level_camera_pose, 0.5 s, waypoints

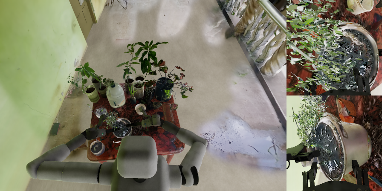R -108 1121 462, -81 59 6, 59 78 23, 72. L -229 1150 443, 50 76 42, 84 -54 -3, 72. Camera 1263, 0 82 57, 100 0 0
R473780366419559506559578523072 L443787361550576542584446497072

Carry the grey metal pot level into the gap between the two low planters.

R470772364414550502550584521072 L449777362550577539585447495072
